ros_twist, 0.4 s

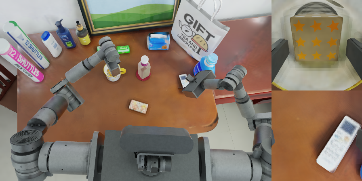R 408 -206 141, 32 38 -87, 76 -65 0, 78. L 495 204 84, 0 1 -100, -86 -51 0, 54. Camera 4 39 1196, 32 2 -95, 5 -100 0

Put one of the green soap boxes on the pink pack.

right_twist: {linear: {x: 0.000, y: 0.000, z: 0.000}, angular: {x: 0.00, y: 0.00, z: 0.00}}
right_gripper: {position: 0.078}
left_twist: {linear: {x: 0.062, y: -0.006, z: 0.096}, angular: {x: -0.09, y: -0.04, z: -0.14}}
left_gripper: {position: 0.066}
